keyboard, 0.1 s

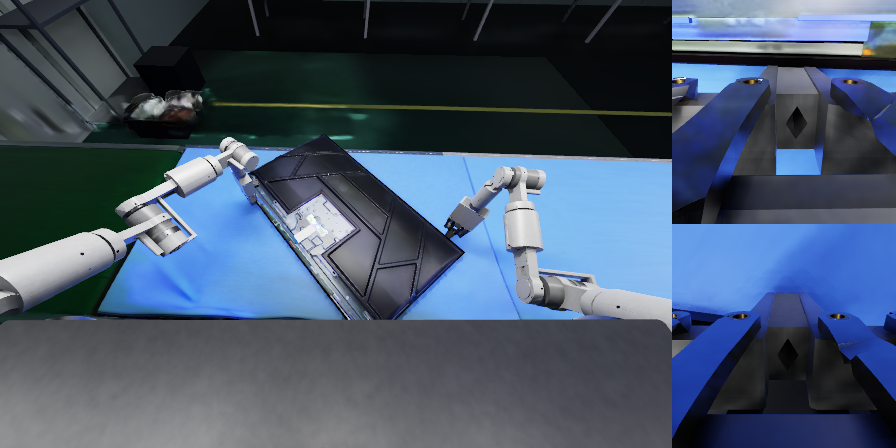R 460 821 438, 0 100 1, 73 0 -68, 0. L -372 821 607, -13 98 13, 61 18 -77, 0. Base. Camera 841, 0 86 51, 100 0 0

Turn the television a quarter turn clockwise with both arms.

R> s2 L> d1 w4 i1
